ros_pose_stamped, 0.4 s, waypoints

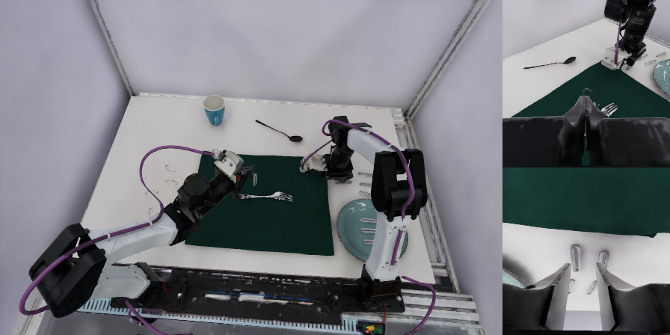R 394 -285 32, 3 2 -100, 99 10 3, 32. L 293 32 219, 74 -68 -3, -68 -74 0, 1. Camera -162 28 930, 55 0 -84, 1 -100 1
right_pose: {position: {x: 0.3936, y: -0.2847, z: 0.0317}, orientation: {x: 0.669, y: 0.743, z: 0.017, w: 0.002}}
right_gripper: {position: 0.0322}
left_pose: {position: {x: 0.2931, y: 0.0319, z: 0.2193}, orientation: {x: 0.667, y: -0.261, z: 0.650, w: 0.253}}
left_gripper: {position: 0.0006}

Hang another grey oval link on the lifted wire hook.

right_pose: {position: {x: 0.3877, y: -0.2950, z: 0.0283}, orientation: {x: 0.669, y: 0.743, z: -0.007, w: -0.008}}
right_gripper: {position: 0.0326}
left_pose: {position: {x: 0.2931, y: 0.0319, z: 0.2192}, orientation: {x: 0.668, y: -0.260, z: 0.650, w: 0.252}}
left_gripper: {position: 0.0000}
